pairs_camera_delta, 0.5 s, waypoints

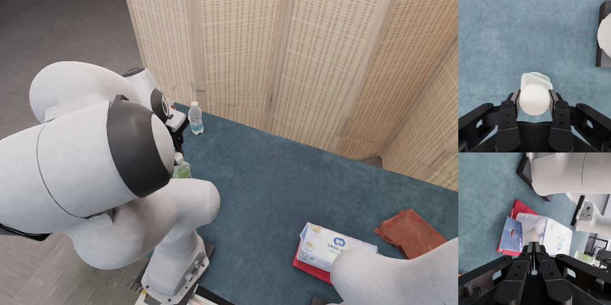R 527 288 681, -76 36 54, -65 -41 -64, 1. L -182 16 903, 20 68 70, -39 71 -58, 36. Camera 892, 0 -64 -77

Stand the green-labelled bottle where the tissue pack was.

R: position x=+0 y=+0 z=+0 rotation rx=+0.1 ry=+0.0 rz=+0.0 grip=-1 | L: position x=+189 y=-5 z=+0 rotation rx=-0.1 ry=-0.6 rz=-0.2 grip=-36
